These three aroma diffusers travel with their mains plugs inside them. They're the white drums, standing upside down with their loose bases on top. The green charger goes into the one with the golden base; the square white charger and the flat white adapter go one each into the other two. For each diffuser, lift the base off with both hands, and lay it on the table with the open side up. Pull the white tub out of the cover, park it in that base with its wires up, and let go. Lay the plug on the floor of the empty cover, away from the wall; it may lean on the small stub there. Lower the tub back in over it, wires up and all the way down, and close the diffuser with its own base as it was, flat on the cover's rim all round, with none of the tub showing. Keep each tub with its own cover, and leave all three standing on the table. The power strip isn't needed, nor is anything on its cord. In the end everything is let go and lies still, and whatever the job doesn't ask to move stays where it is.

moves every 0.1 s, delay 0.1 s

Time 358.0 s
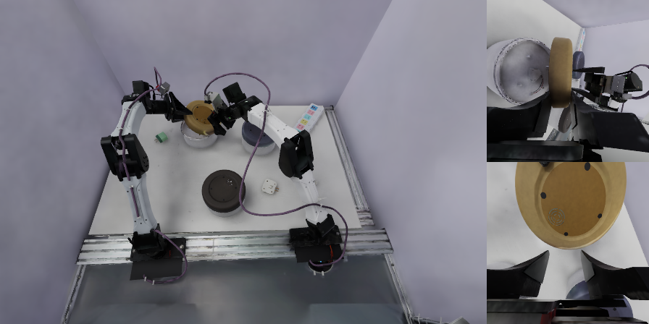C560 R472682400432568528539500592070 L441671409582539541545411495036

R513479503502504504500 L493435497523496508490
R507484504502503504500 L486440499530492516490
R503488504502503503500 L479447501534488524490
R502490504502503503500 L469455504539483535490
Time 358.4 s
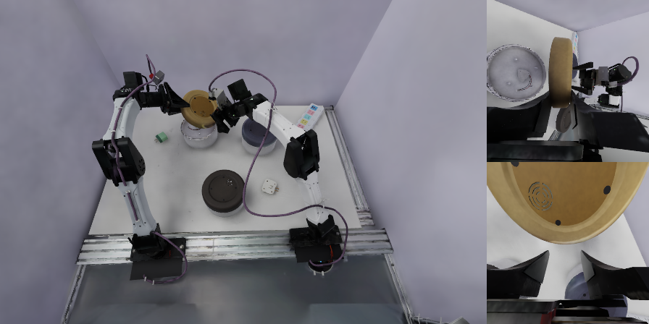C560 R475678400432567530540501592070 L441657406580536547549414483036

R503490505502503503500 L461457508542480542490
R503489505502503503500 L453463506542477548490
R503487505502503503500 L448469504540475551490
R503486505503503503500 L442479497536474554490
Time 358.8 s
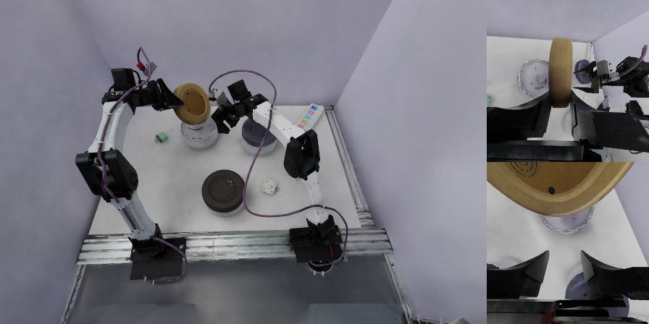C560 R475678399432567529540501591070 L435649403561542567575442468036

R504486505503503503500 L437484493532473557490
R504486505503503503500 L433495484526473559490
R504486505503503503500 L430502477522472561490
R504487505502503503500 L430514466515474562490
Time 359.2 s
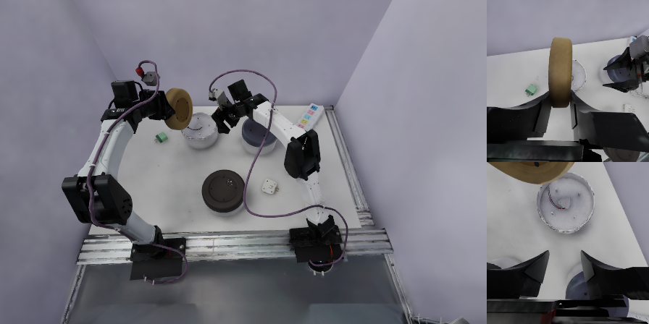C560 R476678399432567529540501591070 L426653394528549583596489473036

R504487506502503503500 L431520459509474563490
R504488506502502503500 L434525452503477563490
R505487505502503503500 L437527446499479563490
R505487505502503503500 L441527441495482562490
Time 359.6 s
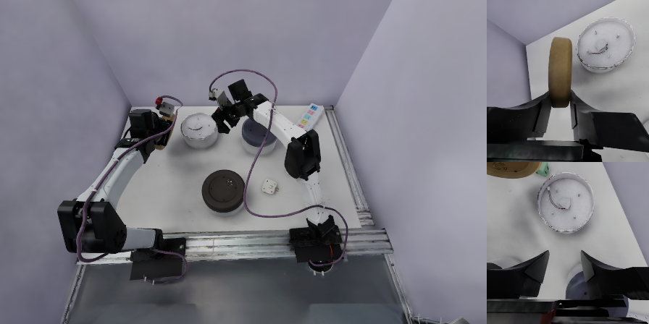C560 R476677399432567529540501592070 L415671378492556582590540481036

R505487505502503503500 L444525437492484562490
R505487505502502503500 L450515440491486558490
R505488504502502503500 L454507443492487555490
R505489504502502503500 L461496457496488545490
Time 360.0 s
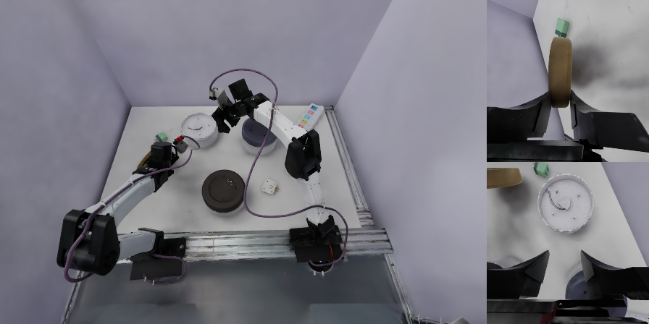C560 R476676399431567529540501591070 L407689357462558572558575470036

R505490504502503502500 L466492465499488537490
R503489505502502502500 L472491479503489526490
R501491505502502502500 L477494488505489518490
R500496504 L482498495507490513490
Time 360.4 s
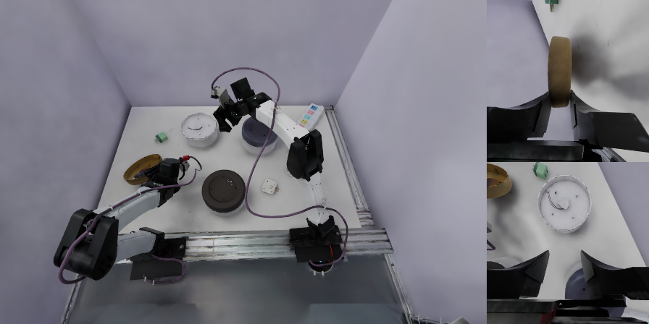C560 R477675399431566531541501591070 L402695347446551567535586462036

R499498503 L485503497507490510490
R499499502 L486503496507491508490
L488501495506492506490
L488496495505492505490
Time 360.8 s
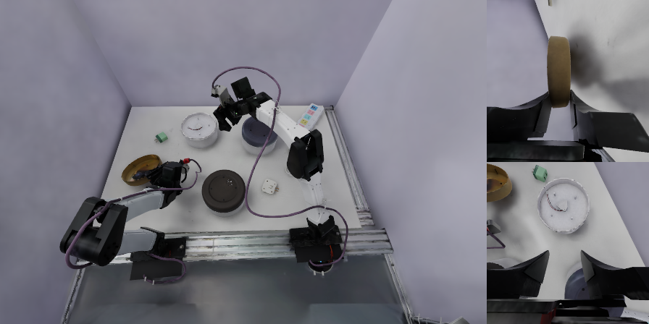C560 R477674400431565532542501591070 L401699347442547567531588465035

L489493495504492505490
L489492495503493505490
L489492494503493505490
L489491494503493505490
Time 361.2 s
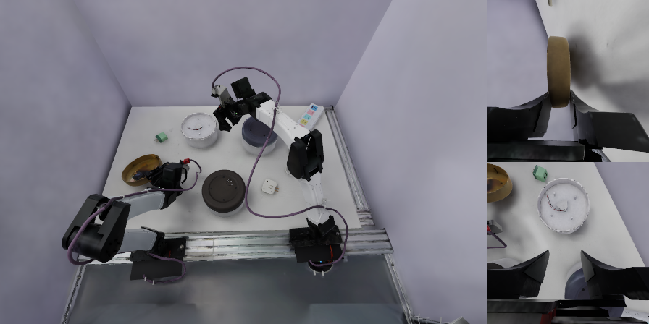C560 R477674400431565532542501591070 L401699347442546567531589466035

L489491494503493505490
L489492494503493505490
L490492495503493505490
L492492496503494504490
R501502500 L494492498503495503490
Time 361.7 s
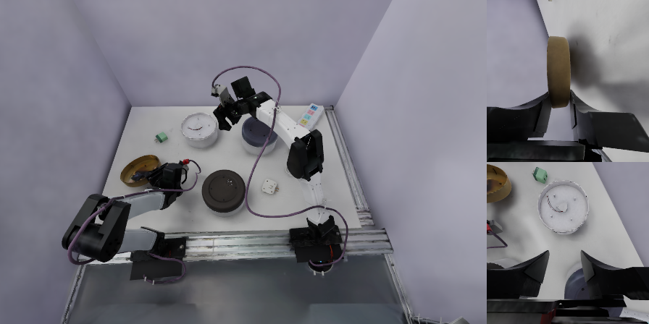C560 R477673400430564532542501591070 L400699346439545566530590467035

R500502500 L496493499503497502490
R500502500 L498495501502498501490
R500502499 L500497501
R500503499 L500498501
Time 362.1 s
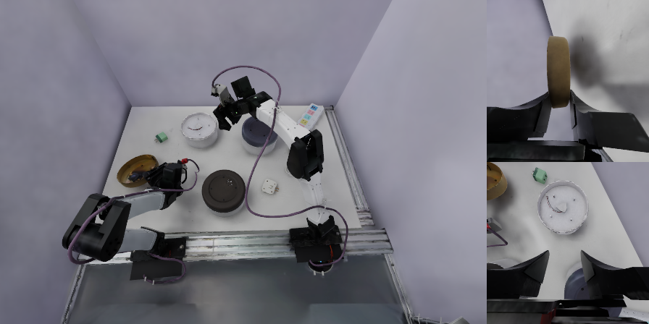C560 R477673401430564532543500591070 L398698345436541564528591469035

R500504499 L501499502
R500504499 L501499502
R500503499 L501499502
R500503499 L501499502
R500503499 L501499502
R501503499 L501499502
R501503499 L501499502
R501503499
R500503499
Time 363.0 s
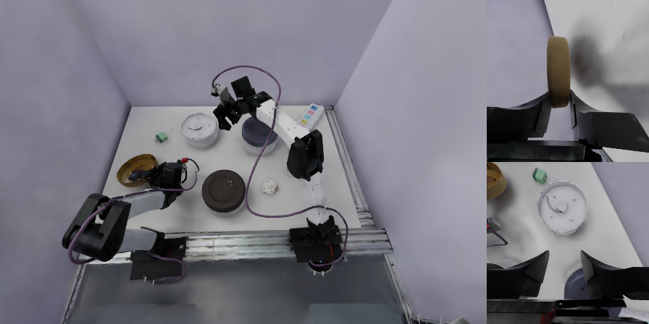C560 R477673401430564533543500590070 L398697346435541565528591470035

R500503499
R500503499
R501503499
R501503499 L501502500
R501503499 L500502502498501498490
R500503499 L500502503497501497490
R500503499 L500502504496500496514
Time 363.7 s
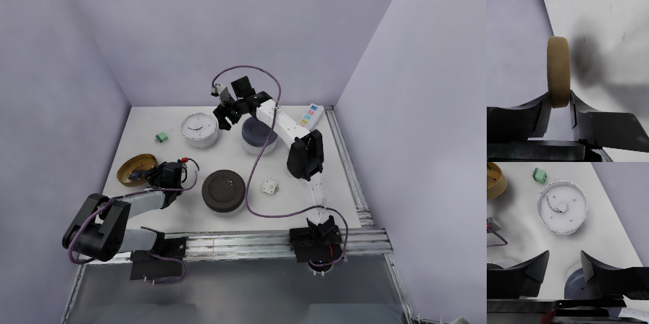C560 R477673401430564533543500590070 L398697346436542564528591470035

R500503499 L500502503496500496513
R500503499 L501503502496500496533
R501503499 L500506501495501496522
R501503499 L502510499495501497524
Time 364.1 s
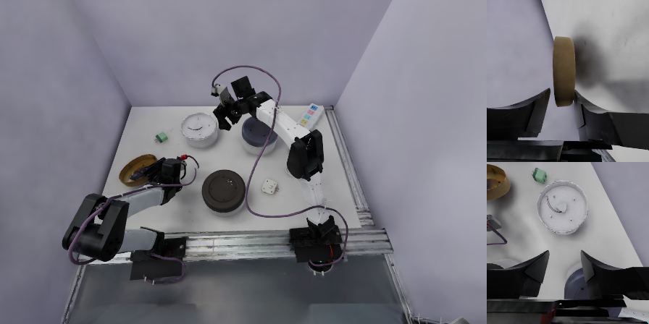C560 R477673401430564533543500590070 L398696348437545563532589468059

R501502499 L503513497496501497510
L505517495497501498509
L506522493497501499500
L509522489497501499500
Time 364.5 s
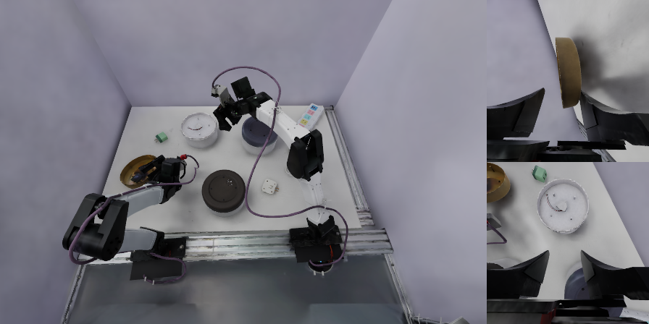C560 R477674400431565532543501590070 L398698348438548562534588467077

L511520486
L513513484
L512509481
L511503476499498502500
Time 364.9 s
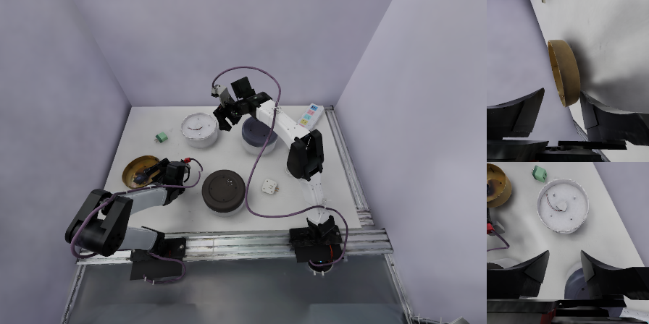C560 R477674400431565532543501590070 L403702347441550564535587465078

L510497471498497503500
L510490469498496504500
L510484468497496504500
L506485473497496504500
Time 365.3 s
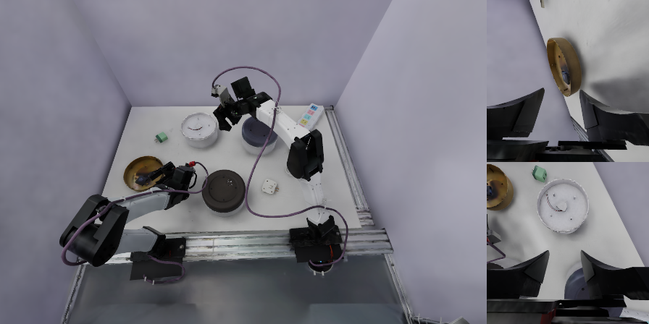C560 R477674400431565532543501590070 L409700342443550565536587465078

L501488476497495505500
L494495480497495506500
L492499484497496506500
L493499489498497506500
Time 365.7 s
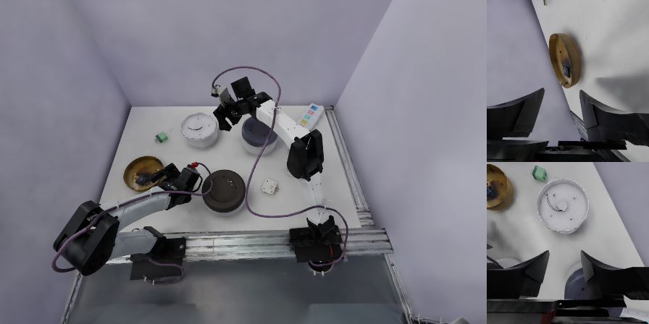C560 R477674400431565532543501590070 L412697338442551563537586465078

L494499493499498505500
L495498494499499505500
L496498495499499505500
L496499496499500504500
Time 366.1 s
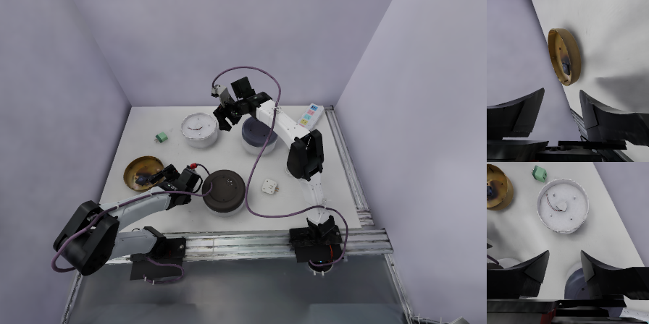C560 R477674400431565532543501590070 L411697336440550562537586465078

L497500497499500503500
L498501498
L498501498
L499502498
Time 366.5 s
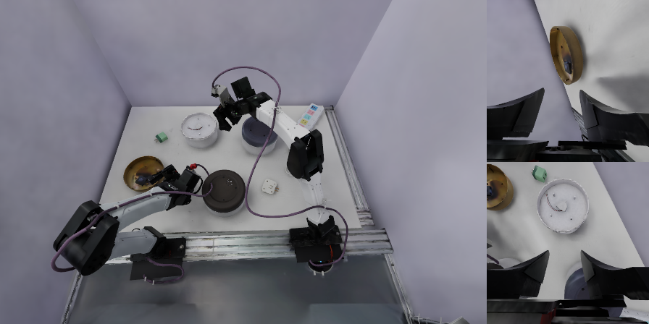C560 R477674400431565532543501590070 L411696336439549562535587466078

L499502498
L499502498
L499502499
hold
hold
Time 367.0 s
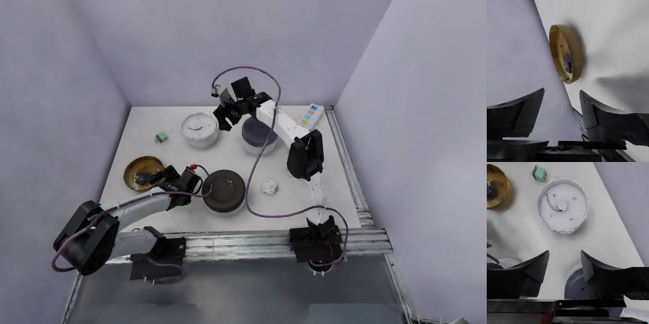C560 R477674400431565532543501590070 L410696335438549562534587465078

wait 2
L502500503500499498500
R501498500 L504499505501499496500
R503495500501501501500 L512495518503497488500
R505493500 L520490531505496479500
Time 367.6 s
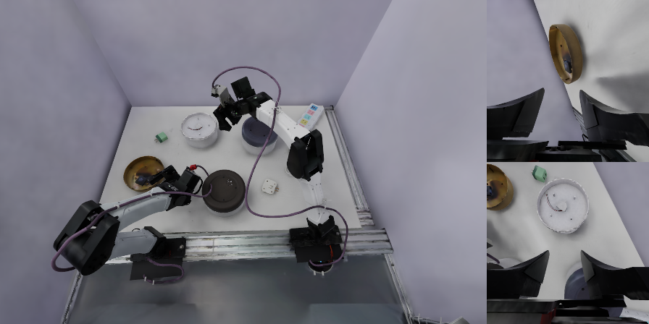C560 R477674400431565532543501590070 L410696335438549561534587464078

R508489499502502501500 L532481552508494467495
R509482501503503502500 L539476564510493459495
R512477502504503502500 L545472573510495455492
R513475504505504502500 L549472576510497453495
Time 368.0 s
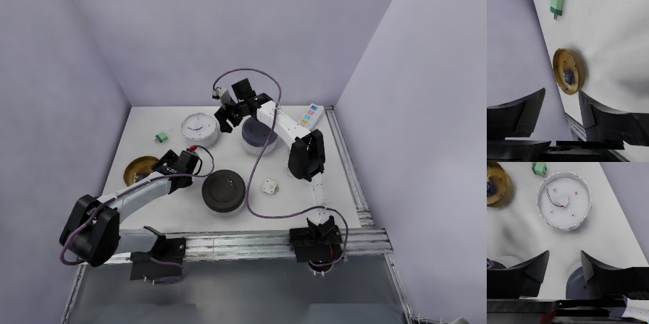C560 R479675399432566531543502590070 L417688351447557563556579476073

R514478504504505502500 L550473577509499454493
R514482504503505501500 L551473578509501454500
R513483504503505501500 L552478580507503456493
R513483504503505502500 L552481582506505456495
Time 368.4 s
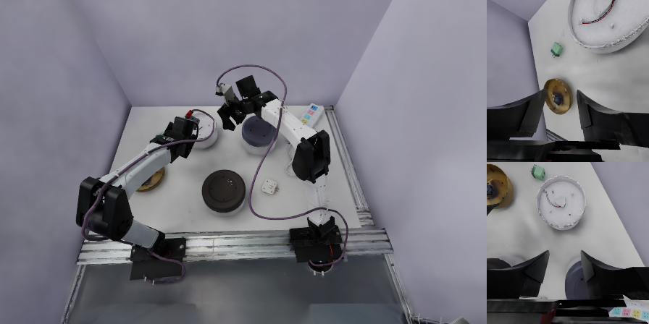C560 R482670399432565534545500589070 L428678375469565569583554487066

R514485503503505501500 L551492583504506458493
R514484503503506502500 L550501581502507460500
R512484505503505502500 L545511568500507465495
R510486505503505502500 L540515557499507470500
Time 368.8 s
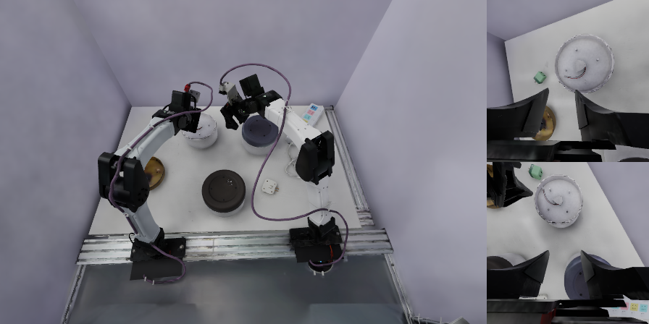C560 R486669398433565536547500588070 L438677401492568573596525487058

R507487506503504502500 L531510536499506477500
R505490506503504502500 L524501524501505482500
R503490506503503502500 L516492514502504486500
R502490505503503502500 L512487510503503489500
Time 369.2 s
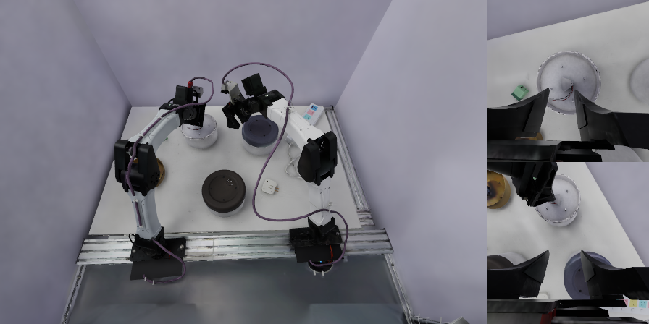C560 R488668398434565537549500587070 L444684411506571570598508483056

R502489506503503502500 L509486510504502491500
R502489506503503502500 L508489509503502493500
R501489506503502502500 L507490508503502493500
R501491505503502502500 L507490508503502493500
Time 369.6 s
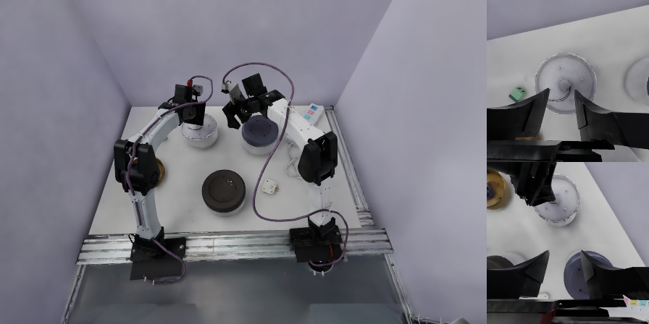C560 R488667399434565538550499587070 L445683412509570571598505482056

R500494504 L506491508503501494500
R499496502 L505494507503501496500
L504496505502501498500
R499502499 L503498504
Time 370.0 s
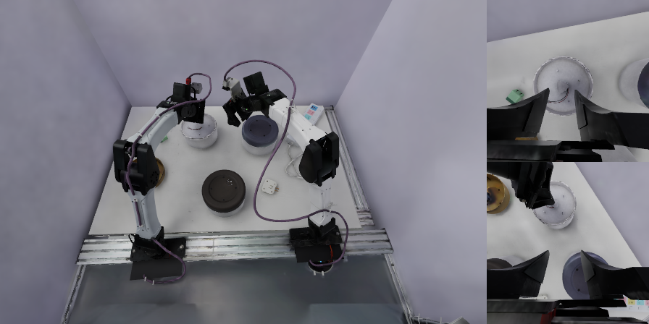C560 R488665400434562541551498586070 L447681413513569571598501482056

R500503499 L501498503
R500503499 L500498502
R500503499 L499498501
R500503499
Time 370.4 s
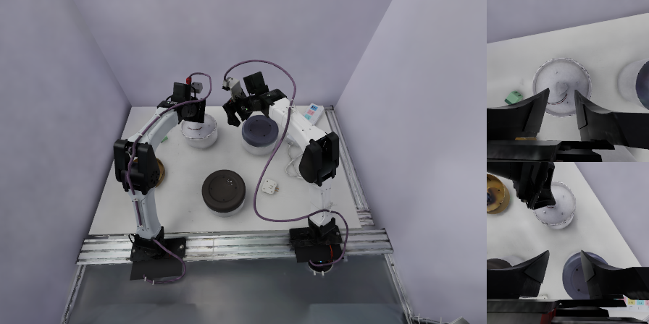C560 R488664400434562541551498586070 L447681414514568572598500481056

R500503499
hold
hold
hold
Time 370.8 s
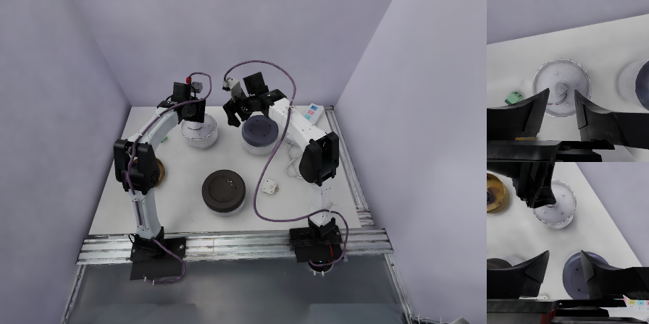C560 R488665400434563541551498586070 L447681414514568572598500481056

hold
L500503500500503500500
L500506502500506500500
L501514504500516500500
L502523506500525501500
L503530506499527501500
L505533504498525501500
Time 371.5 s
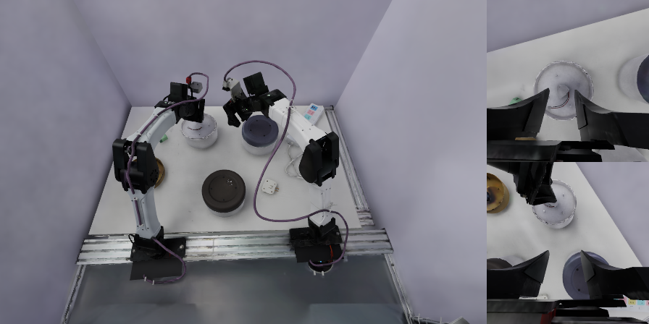C560 R488665400434563541551498586070 L446683416522567571595500470056

L508527501499519500500
L510518500501513499500
L509510501502509499500
L506511499501506499500
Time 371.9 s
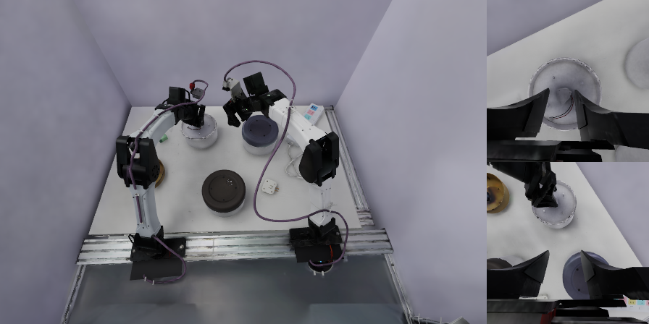C560 R488665400434563541551498586070 L447690417532568566590500457056

L504513497500504500500
L503514496498503500500
L503513495498503500500
L503510496498503500500
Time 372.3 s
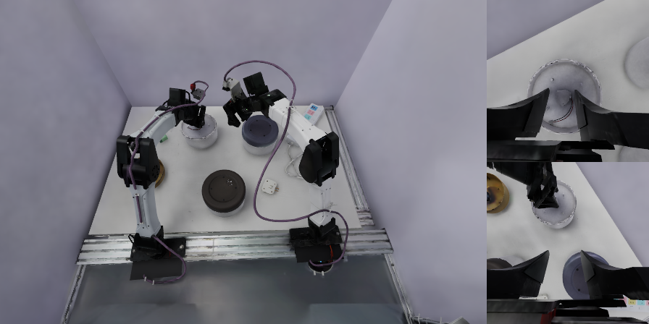C560 R488665400434563541551498586070 L447691417533567567589501455056

L503510496498503500500
L503510496498503500500
L503510496498503500500
L503510496498503500500
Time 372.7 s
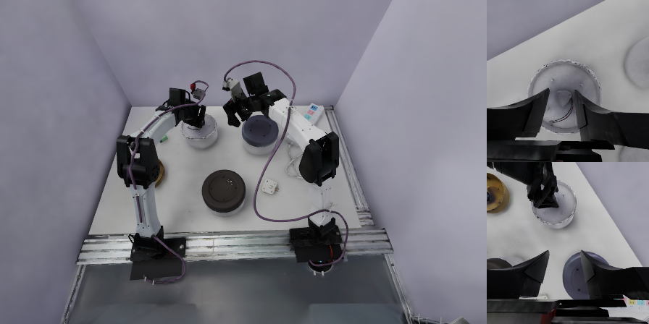C560 R488665400434563541551498586070 L447691417534567567589501454056

L502509496
L501506497
L501502499
hold
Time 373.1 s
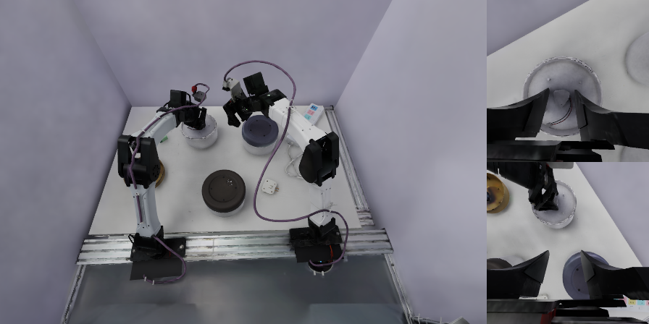C560 R488665400434563541551498586070 L448694416535568564588500452056

hold
hold
hold
L500498501
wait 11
L500499500
L500500500
L500500501
L500501500
L500501500500499500460
L500501500500499500460
L500502500500499500460
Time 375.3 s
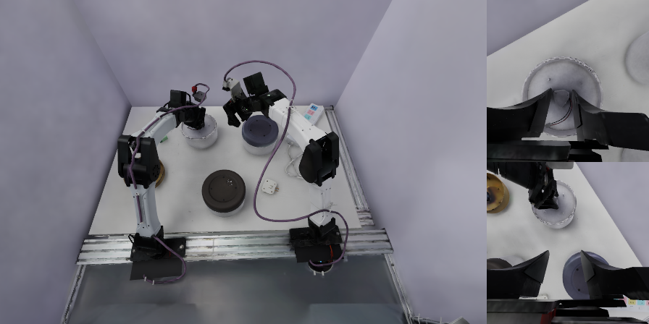C560 R488665400434563541551498586070 L448694416535568565588500452041

L500502500500499500465
L499502500500500500465
L499502500500499500465
L499500500
L500499500
L500495501
L500492502
L500485502
L499477503
